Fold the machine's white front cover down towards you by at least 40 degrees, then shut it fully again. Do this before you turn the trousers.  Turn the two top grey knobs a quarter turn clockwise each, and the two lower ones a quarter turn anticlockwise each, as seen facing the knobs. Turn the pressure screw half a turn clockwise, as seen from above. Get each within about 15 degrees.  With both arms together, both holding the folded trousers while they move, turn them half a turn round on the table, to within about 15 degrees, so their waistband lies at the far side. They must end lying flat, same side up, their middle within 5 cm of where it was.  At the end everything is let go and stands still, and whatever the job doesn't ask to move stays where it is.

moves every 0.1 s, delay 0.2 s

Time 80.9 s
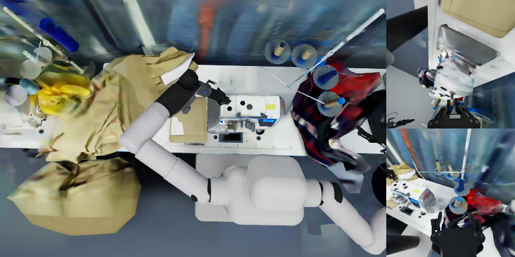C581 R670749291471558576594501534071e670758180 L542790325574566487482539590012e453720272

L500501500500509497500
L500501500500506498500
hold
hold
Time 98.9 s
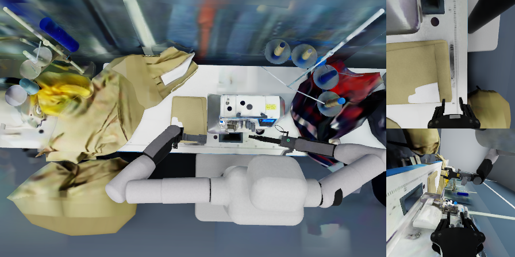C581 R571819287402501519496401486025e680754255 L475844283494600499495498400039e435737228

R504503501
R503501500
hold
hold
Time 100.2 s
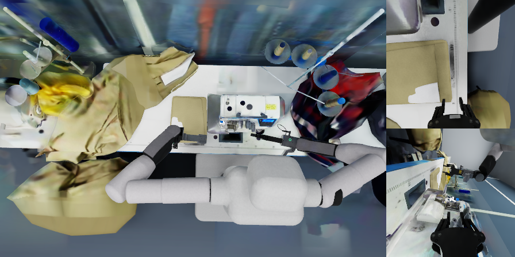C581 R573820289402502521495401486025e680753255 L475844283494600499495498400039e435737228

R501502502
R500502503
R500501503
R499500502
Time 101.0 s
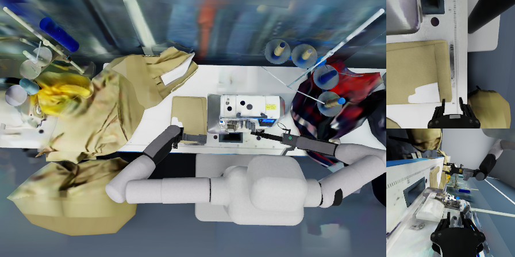C581 R573820291402502521494401486025e680754254 L475844283494600499495498400039e435737228

R499500503
R499500503
R499499502500499500495
R499499501500499500495
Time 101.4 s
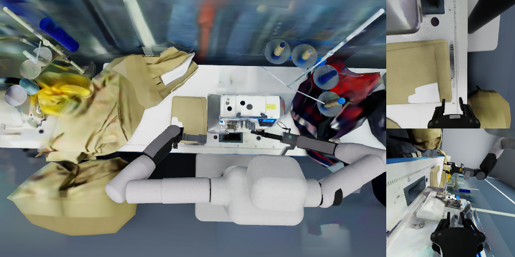C581 R574820293402503521494401486025e680754255 L475844283494600499495498400039e435737228

R499500500500500500492
R499500500500500500492
R499500500500500500492
R499499500500500500492
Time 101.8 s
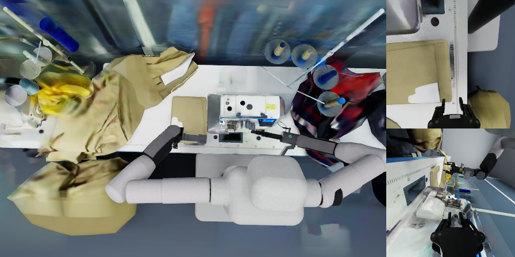C581 R574820293402503521494401486019e680754255 L475844283494600499495498400039e435737228

R499500500500500500495
R499500500500500500495
R499499500500500500506
hold
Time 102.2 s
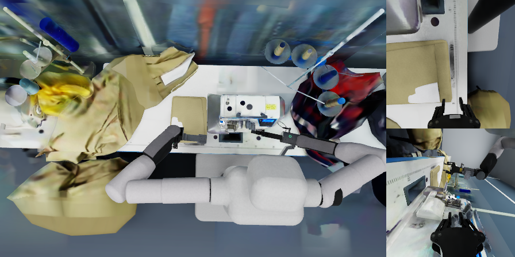C581 R574820293402503521494401486019e680754255 L475844283494600499495498400039e435737228

hold
hold
R500499501500500499500
R501498502500500498500
R501497503500500495500
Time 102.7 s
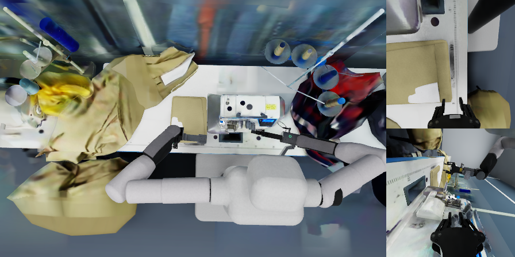C581 R574820293402503521494401486019e680753255 L475844283494600499495498400039e435737228

R501497504500500494500
R501497504500500493500
R501496504501500491500
R501496504501501490500
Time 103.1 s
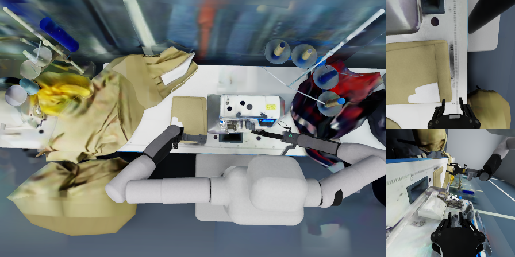C581 R574820293403512520486402488019e682750253 L475844283494600499495498400039e435737228

R501496504501501490500
R501496503501501489500
R500496503501500489500
R500496503501500489500
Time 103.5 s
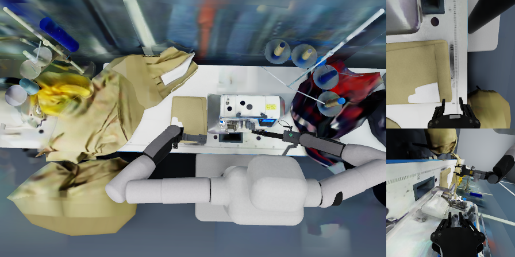C581 R574821293406527520470405488019e684746249 L475844283494600499495498400039e435737228

R500496504501501489500
R500496504501501490500
R500496504501500490500
R500496504500500489500
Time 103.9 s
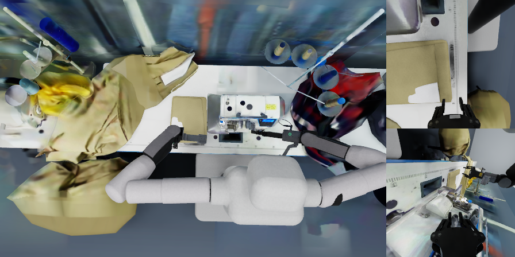C581 R574821293411542520455411488019e685743246 L475844283494600499495498400039e435737228

R500496504500499489500
R500496504500498489500
R500496504499497489500
R499496504499497488500
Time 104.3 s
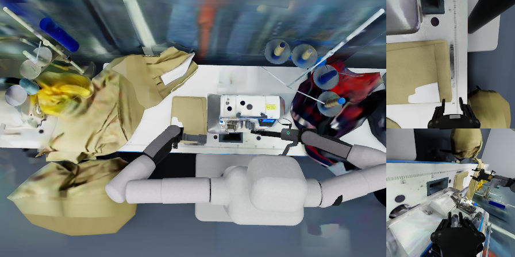C581 R574821293419557517441420489019e685741246 L475844283494600499495498400039e435737228

R499497504499497488500
R499497504500498489500
R499497503500499489500
R499497503500499489500
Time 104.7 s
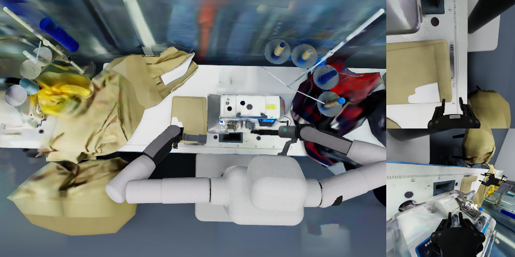C581 R574821293430570512429431489019e684738251 L475844283494600499495498400039e435737228

R499497503500499489500
R499497503501499489500
R499497503501499489500
R498498503501500489500
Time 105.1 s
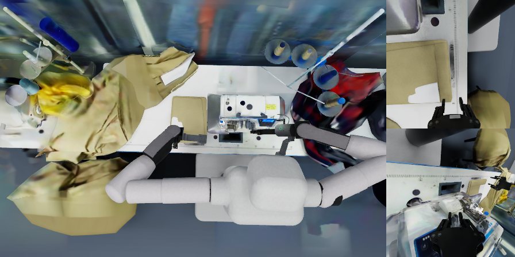C581 R575821293442581510418443490019e681736258 L475844283494600499495498400039e435737228

R498498503501500489500
R498498503501500489500
R499498503501499489500
R499498503501499489500
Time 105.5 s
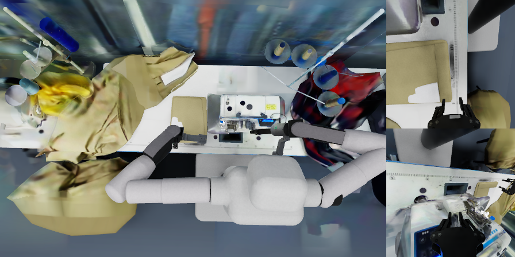C581 R575821293457590509410458490019e676733266 L475844283494600499495498400039e435737228

R498498503502500489500
R498498503502500489500
R499498503501500489500
R499498504501500489500
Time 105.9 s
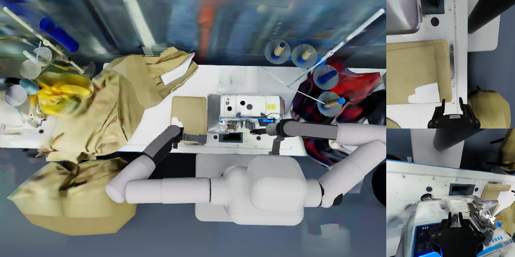C581 R575821293472595510404473490019e668730275 L475844283494600499495498400039e435737228

R499498504502499489500
R499498504502499489500
R499499504501500489500
R499499504501500490500
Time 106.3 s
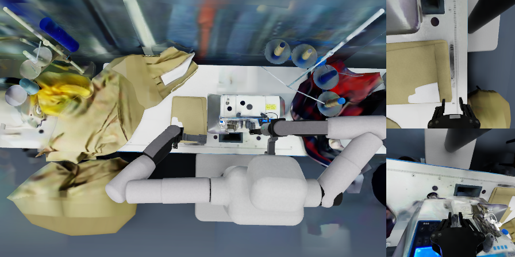C581 R575821293488599510401489489019e658727283 L475844283494600499495498400039e435737228

R499499504502500491500e470477513
R500499503502500492500e471473509
R501499502502499493500
R501499501501500495500
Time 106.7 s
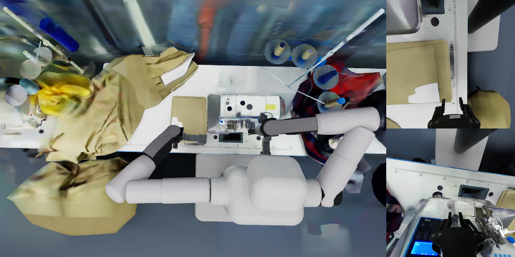C581 R576821293501599510401502490019e648722288 L475844283494600499495498400039e435737228

R500499499501500497500e484482501
Re488483500
hold
hold
